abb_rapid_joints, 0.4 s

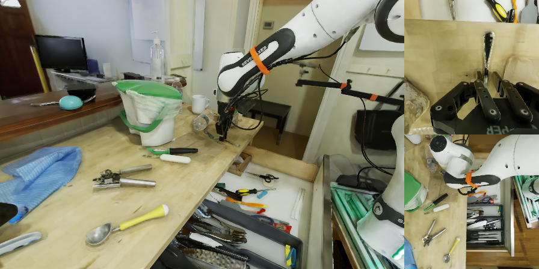R joints 10 22 -36 -115 16 132 -20, 549 -238 18, 0 0 -100, 26 97 0, 27. Camera 470 524 410, 20 -87 -45, -97 -25 5
MoveAbsJ [10.4,21.7,-35.8,-115.0,16.1,131.9,-19.9], vmax, fine, tool0;
g_MoveTo 26.6;

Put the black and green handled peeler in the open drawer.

MoveAbsJ [11.4,20.4,-36.4,-113.9,14.7,129.7,-18.5], vmax, fine, tool0;
g_MoveTo 28.3;
